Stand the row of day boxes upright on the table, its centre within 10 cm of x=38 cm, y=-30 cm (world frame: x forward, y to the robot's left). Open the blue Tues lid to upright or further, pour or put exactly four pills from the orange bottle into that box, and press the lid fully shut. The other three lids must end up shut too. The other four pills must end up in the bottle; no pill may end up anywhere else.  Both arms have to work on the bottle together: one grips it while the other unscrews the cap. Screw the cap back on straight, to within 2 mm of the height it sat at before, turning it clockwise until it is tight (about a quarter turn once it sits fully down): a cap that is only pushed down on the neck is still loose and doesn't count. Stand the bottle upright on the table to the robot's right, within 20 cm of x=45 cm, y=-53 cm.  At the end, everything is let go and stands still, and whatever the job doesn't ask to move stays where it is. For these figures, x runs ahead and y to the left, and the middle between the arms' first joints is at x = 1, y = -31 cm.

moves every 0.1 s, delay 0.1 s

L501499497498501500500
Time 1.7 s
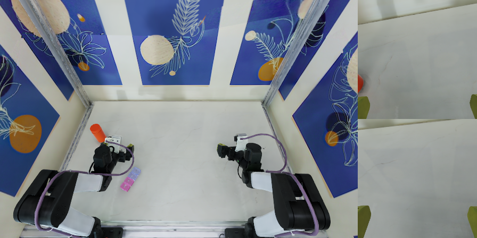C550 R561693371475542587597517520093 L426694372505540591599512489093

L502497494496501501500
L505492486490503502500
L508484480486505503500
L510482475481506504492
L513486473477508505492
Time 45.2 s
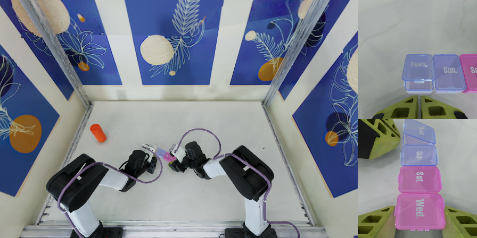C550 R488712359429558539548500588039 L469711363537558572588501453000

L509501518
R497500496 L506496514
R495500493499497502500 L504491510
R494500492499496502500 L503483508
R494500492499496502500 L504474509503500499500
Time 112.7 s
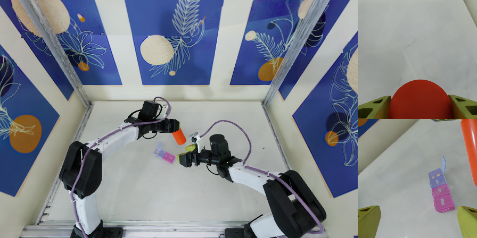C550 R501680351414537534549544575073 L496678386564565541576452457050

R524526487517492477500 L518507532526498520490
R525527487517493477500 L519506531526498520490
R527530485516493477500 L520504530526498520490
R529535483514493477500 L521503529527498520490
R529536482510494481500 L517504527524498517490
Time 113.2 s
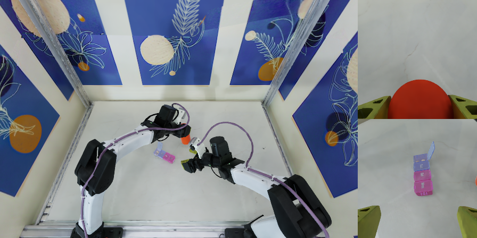C550 R507687349423551538550512586073 L509684387553568551578484440050

R529534483507495486500 L513506525520498514490
R523524486504496491500 L504502525516496509490
R516514489503497494500 L501504524511495506490
R509505492503497497500 L500505522508495503490
R507504492502498498500 L501506521507495501490
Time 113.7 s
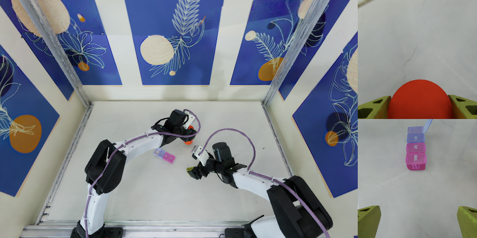C550 R512695347427557538548502588073 L514687387548568555575499434050

R507504491 L501509518505496501490
R507504491 L502508517505496500490
R507504491 L503507516505496500490
R507504491 L503506516505496499490
R507504491 L503506516504497499490
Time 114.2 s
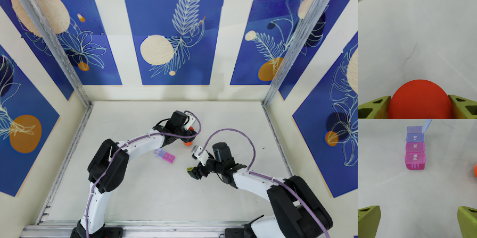C550 R512695347428557539548501588073 L514691388548569554575500434050

R507504491 L503508515503497500490
R507503491 L503511514503497500490
R506503491 L502511513503497500490
R505502493 L501511512502497500490
R505502494 L501511512502497500490
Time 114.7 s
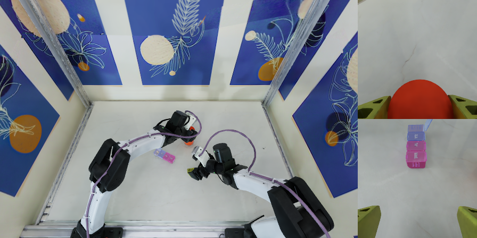C550 R513695346428557539548500588073 L515691388549568555574500433050

R505503494 L500511512502496500490
R505502494 L500511512502496500490
R505502494 L500511512502496500490
R505502494 L500510512502496500490
R505502494 L500511512502496500490
R505502494 L499510510501496501490
R503502494 L498510509501496501490
R501503495 L497510509501496501490
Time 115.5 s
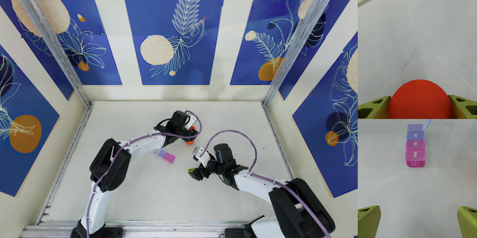C550 R514695346428557540548499588073 L516691389550567555574500433050

R500503496 L497511508501496502490
R500503496 L497511508501496502490
R500503496 L497510508501496502490
R500503496 L497511508500496502490
R500503496 L497510508501496502490
R500503496 L497510508501496502490
R500503496 L497510508500496502490
R500502497 L497511508500496502490
R500502497 L497510508500496502490
R500501497 L496511507500496502490
R500501497 L496511507500496502490
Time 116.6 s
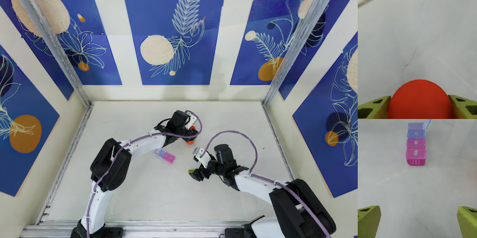C550 R514696345428557539548499588073 L516691390550567556574500433050

R499501497 L496511507500496502490
R499501497 L496511507500496502490
R499501497 L496511507500496502490
R499501497 L496510506500497502490
R499501497 L495510504500497502526
R499501498 L495510502499497502526
R499501498 L494509502499497502517
L495503502
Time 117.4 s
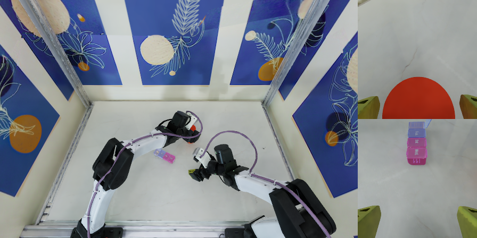C550 R514696345428558539547499588073 L517695391549568555575501433074

L495497502
L495495502
L493488499
L490481495
L485469489501498500505
L480457483501498500505
L481451485
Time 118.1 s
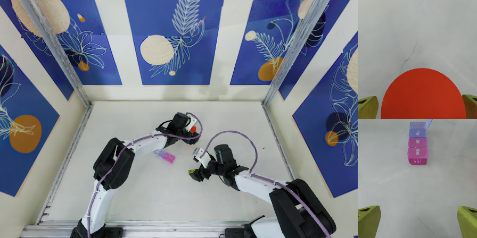C550 R514696345428557538547500588073 L515696389548569554575501434077

L475446486499496501500
L467453485495494504500
L456468482488492509500
L450474482484490511500
R496500503 L444478485483488512495
